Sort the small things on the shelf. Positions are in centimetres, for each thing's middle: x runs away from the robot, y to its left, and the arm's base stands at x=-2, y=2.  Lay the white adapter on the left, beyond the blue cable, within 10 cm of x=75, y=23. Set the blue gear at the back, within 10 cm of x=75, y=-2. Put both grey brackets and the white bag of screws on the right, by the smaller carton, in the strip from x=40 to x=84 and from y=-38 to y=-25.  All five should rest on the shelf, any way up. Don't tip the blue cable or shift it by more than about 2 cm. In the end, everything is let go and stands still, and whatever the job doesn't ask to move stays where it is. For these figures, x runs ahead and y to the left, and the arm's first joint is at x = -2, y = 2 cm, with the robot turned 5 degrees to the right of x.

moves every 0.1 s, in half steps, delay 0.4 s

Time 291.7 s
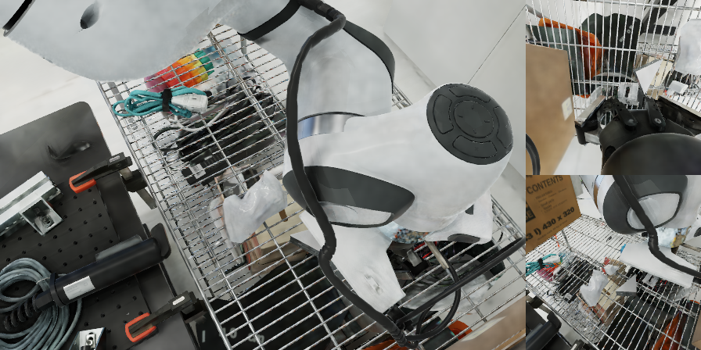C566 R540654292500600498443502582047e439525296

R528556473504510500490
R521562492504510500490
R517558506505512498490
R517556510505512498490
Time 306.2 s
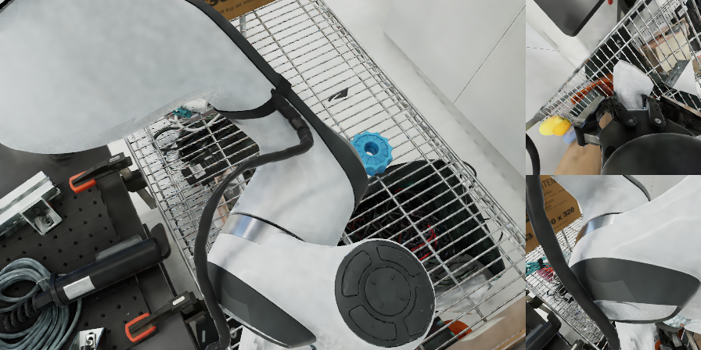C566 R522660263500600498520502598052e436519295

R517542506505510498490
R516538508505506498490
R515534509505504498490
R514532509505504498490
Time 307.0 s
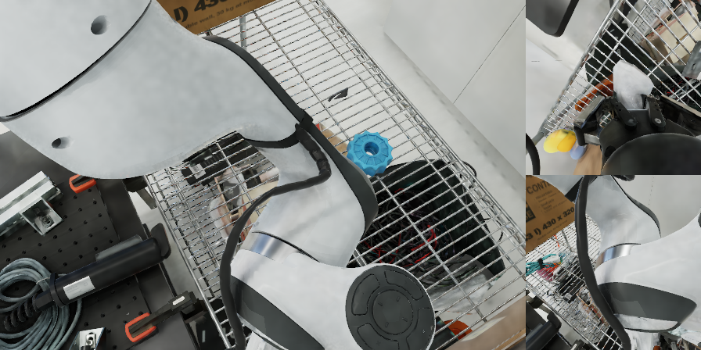C566 R524669260499600497534503594052e441527296

R515516507504502495528
R514514509504502495529
R515514507504502495529
R513514506504502495521
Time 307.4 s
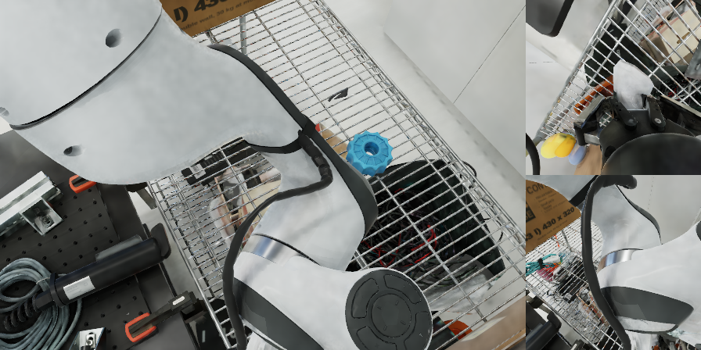C566 R524671260498600498535503594051e442529296

R510512502503500497513
R507510499
R505506498
R503502499
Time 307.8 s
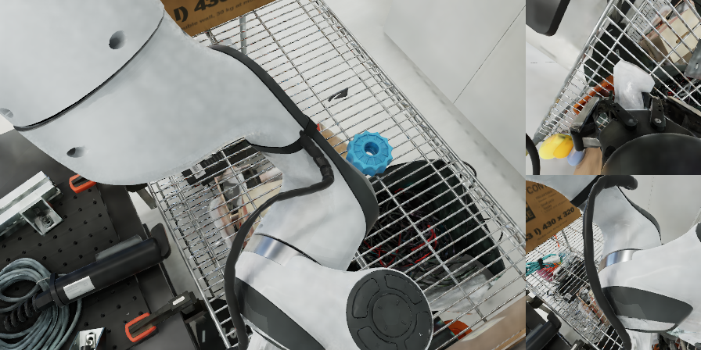C566 R524672261498600499536502593071e442529296

hold
hold
R499470502
R499440502
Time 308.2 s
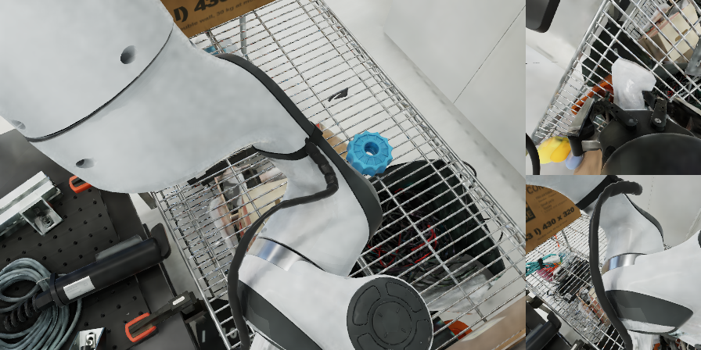C566 R525673261499600500536500593080e443530295

R497412503
R490392507
R478398534500486504500
R466414559501474507500
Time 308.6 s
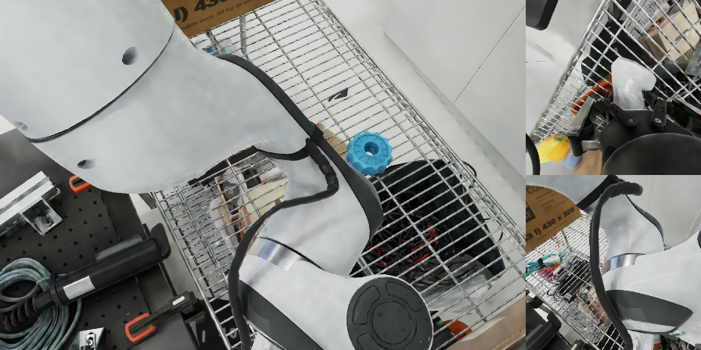C566 R526673261500600500536500593080e443530295

R459442583500462509500
R457462592500454509500
R456478594498456510500
R460488596498458510500
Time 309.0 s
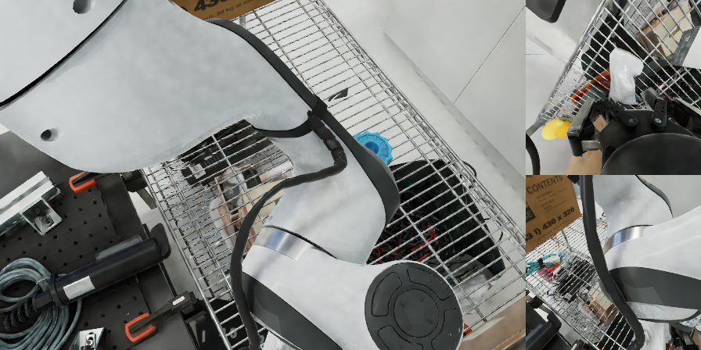C566 R531661262504600500532499595080e440525295

R464490591498462508500
R468490584498462508500
R475488572499464506500
R481486560499468506500
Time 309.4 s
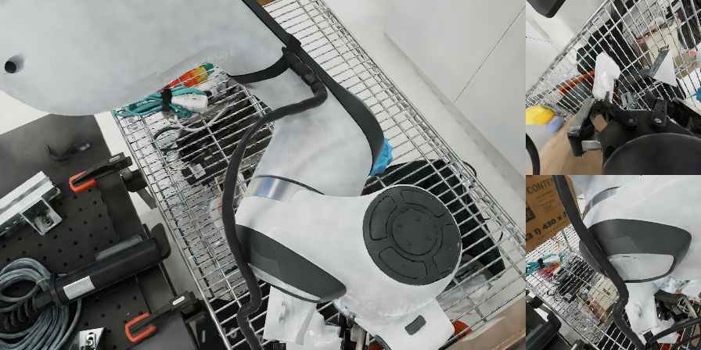C566 R530657276504600500512499599080e435521298

R483486536498476504500
R485486528498480504500
R484486526497482505500
R486486526498482504500
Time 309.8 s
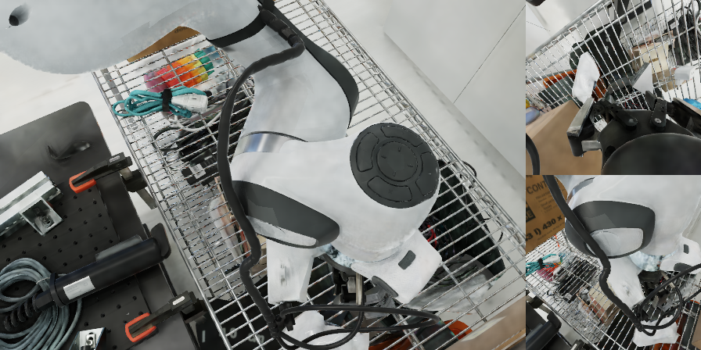C566 R528658291502600501491499600080e433520301

R485486524498484504500
R484486521497486505500
R484486519496486505500
R484486519496488505500
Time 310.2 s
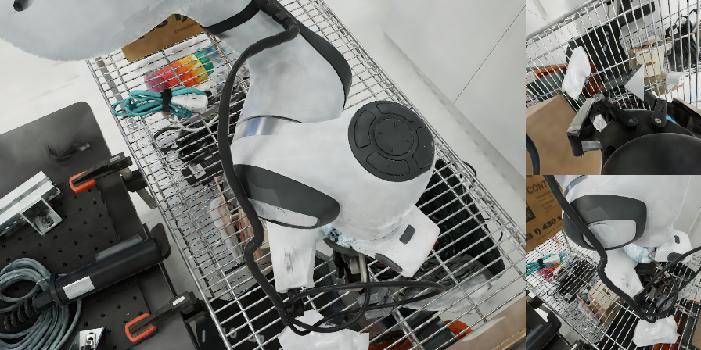C566 R528658295502600501483499599080e432521302

R483488518497488505500
R483490512497490505500
R482490505497494505500
R483488499497496505500
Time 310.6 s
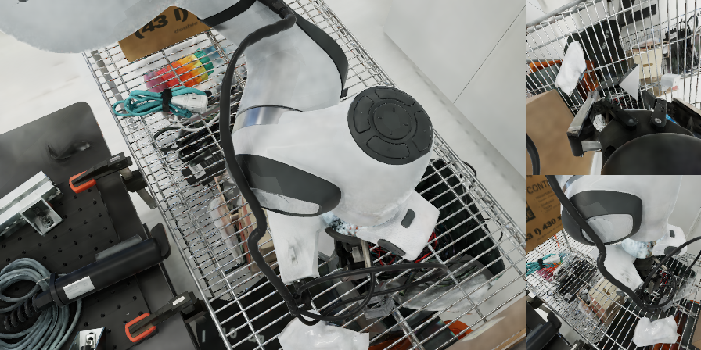C566 R528657298502600501477499597080e432521303

R483488499497498505500
R483488499497498505500
R483488499497498505500
R483490499
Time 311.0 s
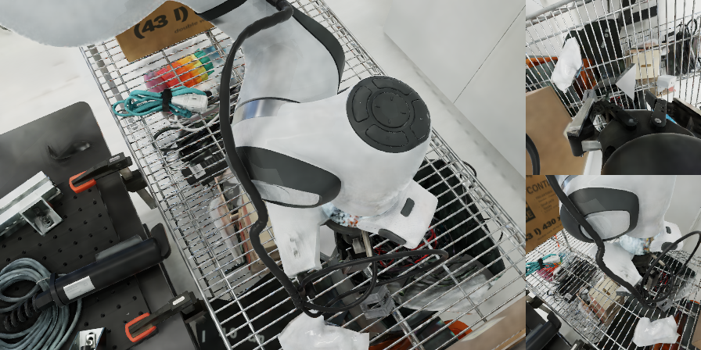C566 R528657301502600501474499596080e432521303

R485490500
R487494499
R488496497
R492498494
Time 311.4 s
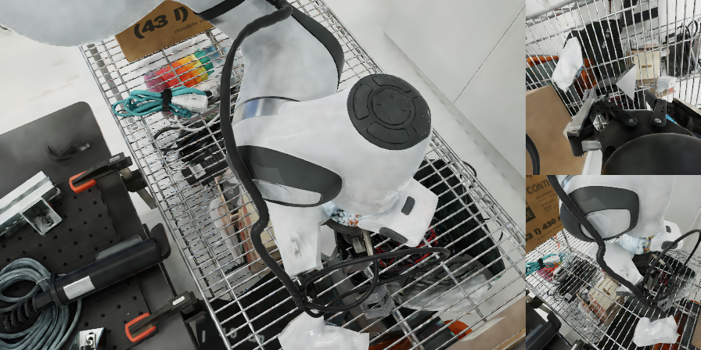C566 R527657300501600501472500596080e431520303

R494500495
R497500497
hold
hold
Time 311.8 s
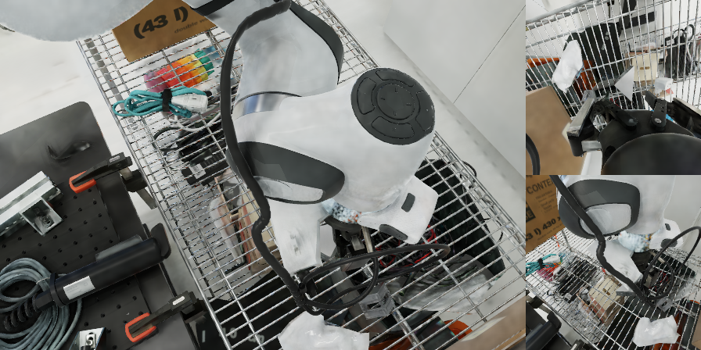C566 R526656301500600501472499596080e431519302

hold
hold
hold
R506526501
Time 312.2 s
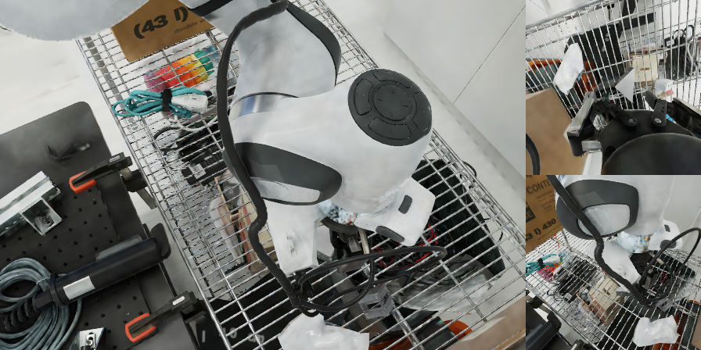C566 R525656300499600500473500596080e431519303

R508550502
R508576502
R510596502
R519602502
R527600504503500495500
R531584504503498493500
R532568506503498493500
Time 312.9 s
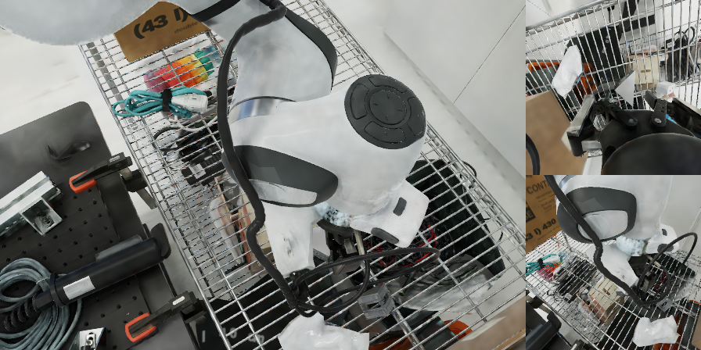C566 R523660300498600499473500596080e432521303

R532548506505498494500
R530534507505498494500
R530526507505498494460
R528522506505498494460
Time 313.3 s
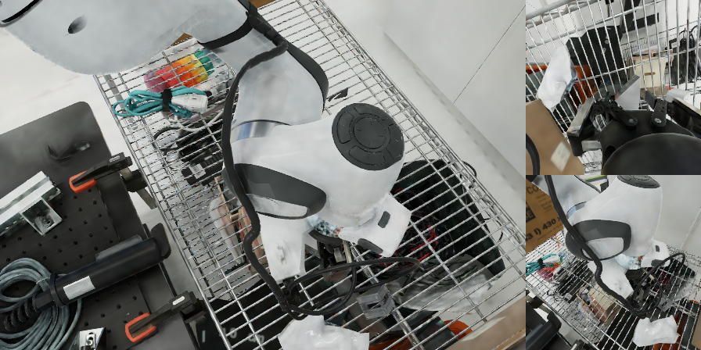C566 R522671299497600498473501596080e435527305

R525522507505498494460
R523522506505498494460
R519520502504498495460
R513520501503498497460
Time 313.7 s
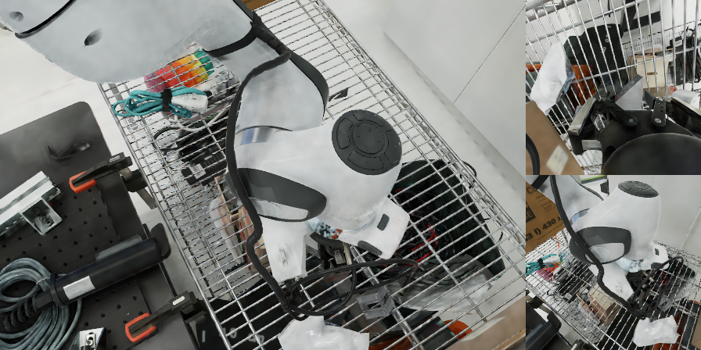C566 R523673300497600498473502596072e436530305

R501498498501498498460
R491476496500498500460
R488432497
R488388497
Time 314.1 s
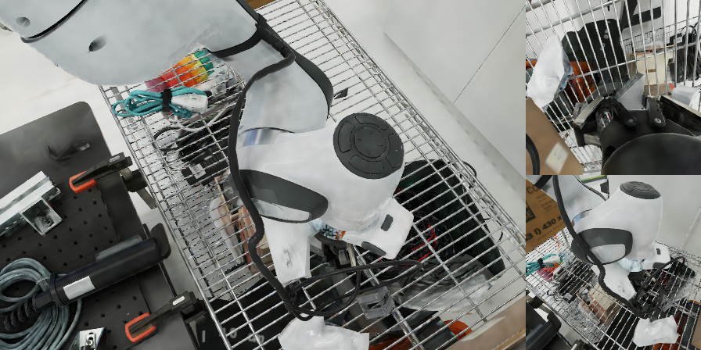C566 R525673300499600500473500596054e437530305

R486392498
R472414498
R463448498499502506490
R461474493498502508490
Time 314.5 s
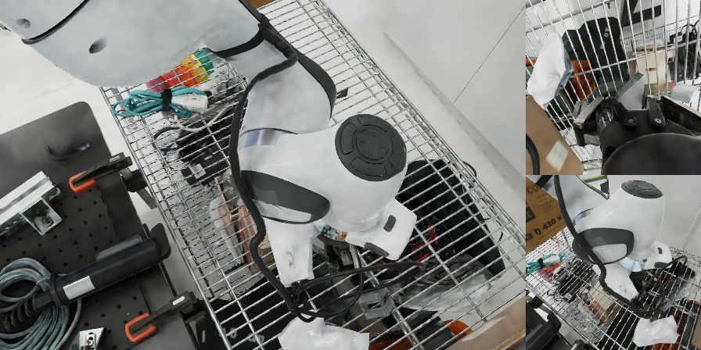C566 R527671300501600500473500596054e437529304

R464484492497502507490
R468484494497500507490
R475482497
R483482499
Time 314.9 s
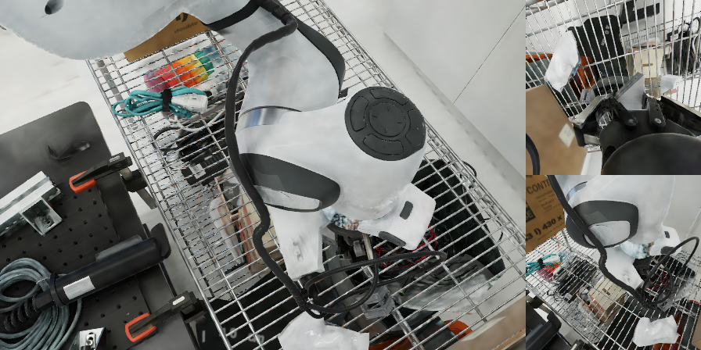C566 R529661301503600502472499596054e433523303

R491486500
R496494498
hold
R503504499
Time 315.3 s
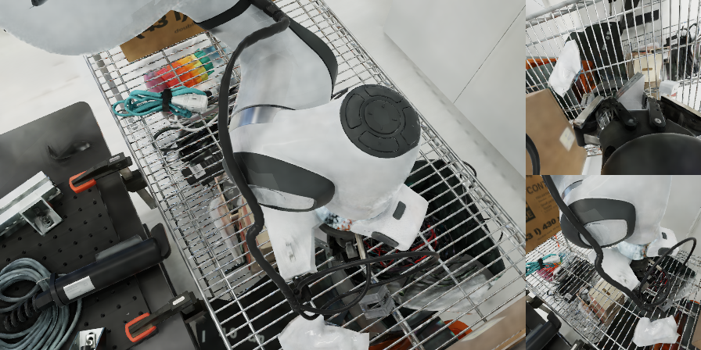C566 R525660300500600500472500596054e432522303

R504504500
R506504501
R506504501
R506504501
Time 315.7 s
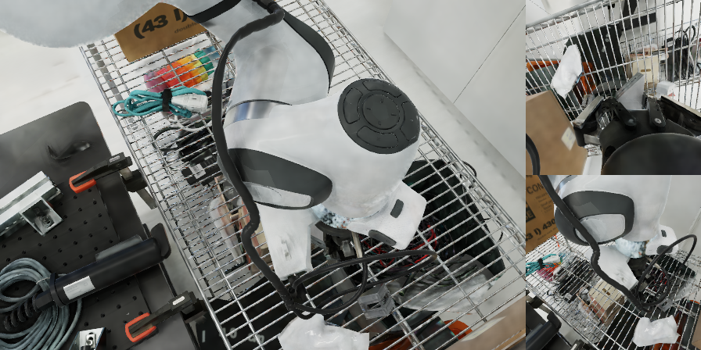C566 R524659300499600500472500596054e431520303

R506504501
R506504501
R506504501
R534504489499510497490
R561504478499520497490
R583504468500526500490
R596506461500530500490
R603508458500532500490
R602510461500532500490
R602514466501532503490
